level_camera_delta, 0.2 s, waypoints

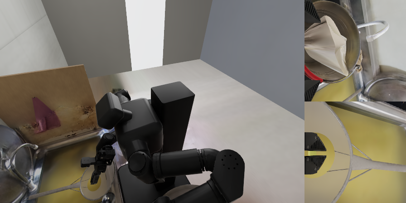R -385 979 390, -42 85 -31, -43 11 89, 9. L -240 735 72, -79 60 -11, -12 2 99, 108. Camera 1267, 0 62 78, 100 0 0

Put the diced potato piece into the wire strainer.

R500500500500500500517
